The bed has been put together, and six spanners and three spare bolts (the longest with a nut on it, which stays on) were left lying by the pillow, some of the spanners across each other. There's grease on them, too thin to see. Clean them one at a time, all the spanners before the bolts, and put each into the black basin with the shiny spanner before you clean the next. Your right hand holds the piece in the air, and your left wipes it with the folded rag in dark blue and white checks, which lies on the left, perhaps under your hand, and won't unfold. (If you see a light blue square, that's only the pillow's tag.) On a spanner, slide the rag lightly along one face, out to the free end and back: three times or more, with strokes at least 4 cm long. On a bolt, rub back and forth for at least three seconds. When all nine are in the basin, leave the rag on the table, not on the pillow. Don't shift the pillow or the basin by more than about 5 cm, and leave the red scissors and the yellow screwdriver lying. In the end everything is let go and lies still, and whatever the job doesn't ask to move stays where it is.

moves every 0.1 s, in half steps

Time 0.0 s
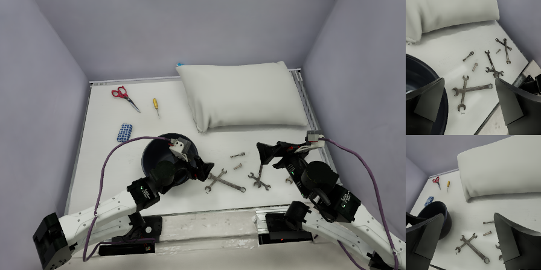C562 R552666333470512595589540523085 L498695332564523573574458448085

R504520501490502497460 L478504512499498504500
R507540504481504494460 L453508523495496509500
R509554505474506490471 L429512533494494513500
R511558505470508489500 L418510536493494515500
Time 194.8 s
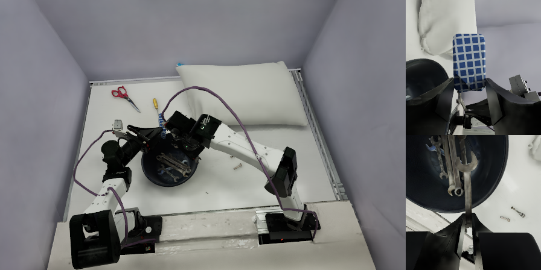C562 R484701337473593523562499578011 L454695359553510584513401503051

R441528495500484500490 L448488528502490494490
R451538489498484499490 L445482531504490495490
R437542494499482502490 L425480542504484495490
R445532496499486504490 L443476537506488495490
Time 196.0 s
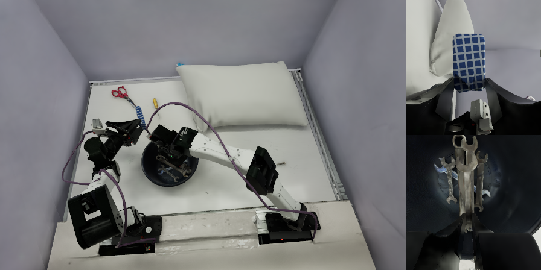C562 R471719337472594520555499583011 L435695368539508592506400506051

R486530492 L497482511
R488528492 L497486510
R490528491 L498494506
R492528491
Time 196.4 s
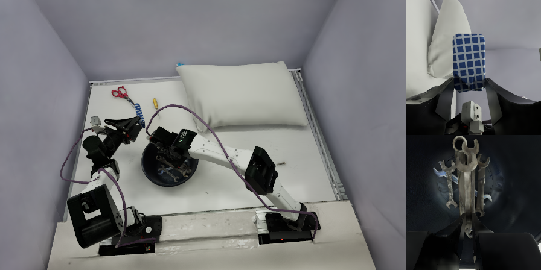C562 R470722337471593521555499583011 L435692369539506592507400504051

R493530489
R495524490
R495518490498498499514
R495514490498498499512
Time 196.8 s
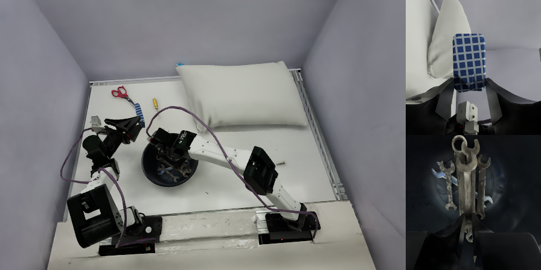C562 R470725337471593521555499583011 L434692369539506592507400504051

R495512490498498499511
R499512489
R502514488497496497500
R502514488497496495500
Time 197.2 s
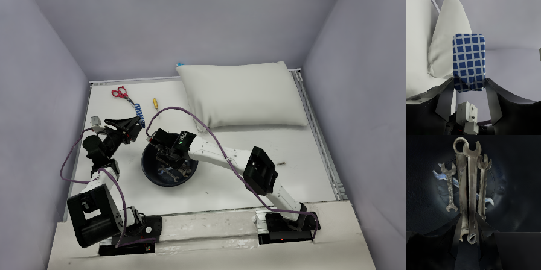C562 R469725337470593521555499584022 L434692369539507592506400504051

R501510490
R502506494
hold
hold
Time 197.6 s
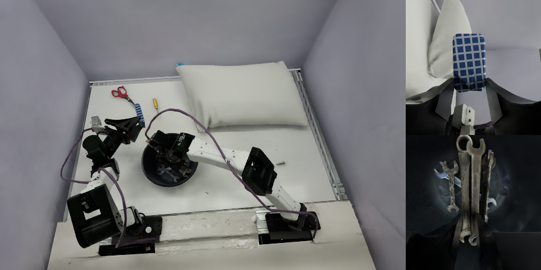C562 R469727336471593520554499584022 L435692369539507592506400505051

hold
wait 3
R511468499
R518438501
R539400503498496499527
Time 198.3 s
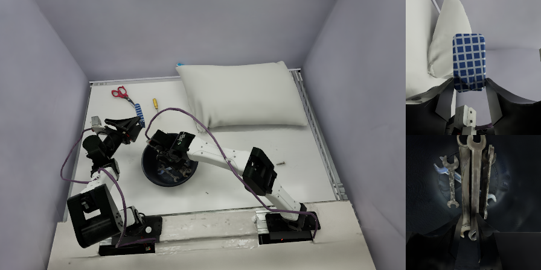C562 R470724335472594519553499585026 L435692369539507592506400505051

R556372509500490500527
R579380514501486498519
R595386516502484499500
R600398515502482501500
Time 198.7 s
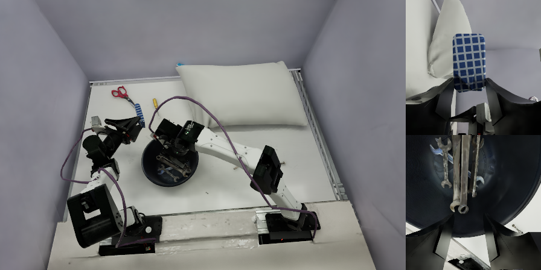C562 R480711337474595516548498588049 L435692369539507592506400505051

R574430505502486501500
R577460502501484498500
R581480501499482496500
R596486506499480496500
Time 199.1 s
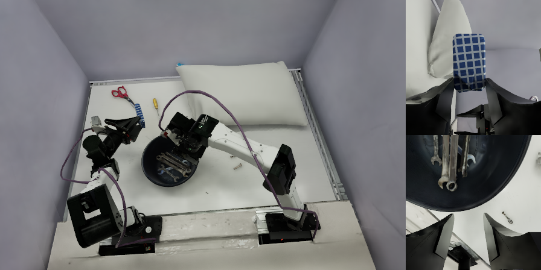C562 R492708337477597512541498591049 L435692369539507592506400505051

R571474513503486503500
R569470514505486506500
R570474511505482506500
R583486508503480503500
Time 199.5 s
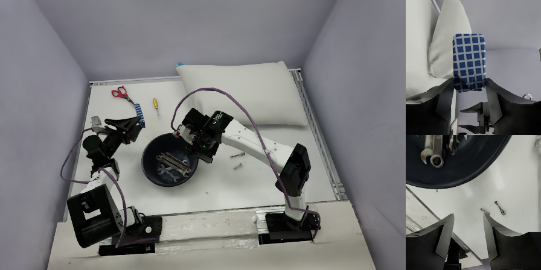C562 R504707338479597509534499594049 L435692369539507592506400505051

R564484511505484506500
R563484513507484506500
R564488511507482506500
R581496508505480504500
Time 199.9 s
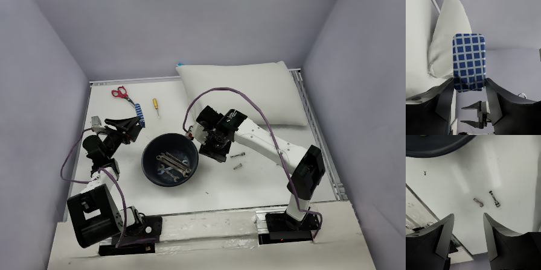C562 R516707339481598506527499596049 L435692369539507592506400505051

R564492511505486506500
R562492510507484506500
R564498509505482506500
R582508504504478501500
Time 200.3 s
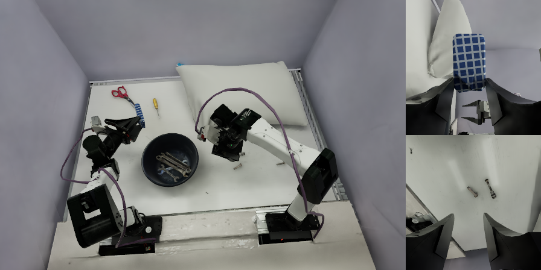C562 R525708340481598505522499598049 L435692369539507592506400505051

R563502506503484503500
R563500506505482504500
R565502505505480504500
R585510501502478501500
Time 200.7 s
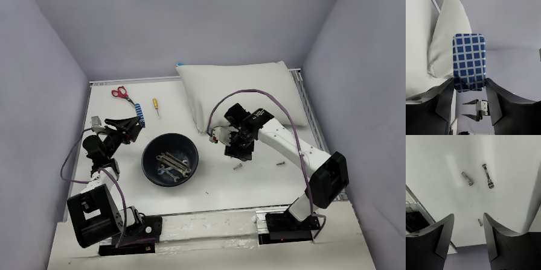C562 R538710341483599503514499599049 L435692369539507592506400505051

R566504503504484501500
R565506501504482501500
R568510497502480501500
R587514495501478498500
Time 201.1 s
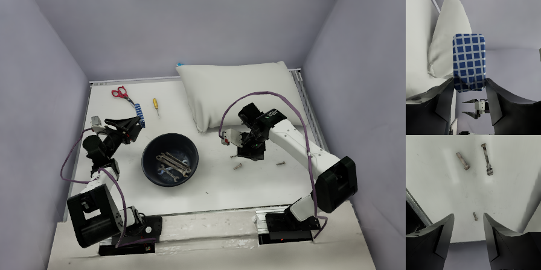C562 R549712342484599502507499600049 L435692369539507592506400505051

R568508497502484501500
R566508495502480501500
R569510494501478498500
R588516493499478498500
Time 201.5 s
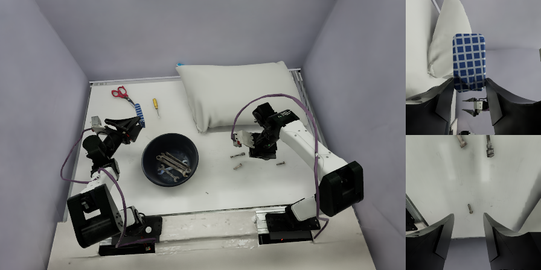C562 R561714343485599501500499600049 L435692369539507592506400505051

R567510493501482498500
R567516491501480498500
R564520490501478498500
R574526491499480496500
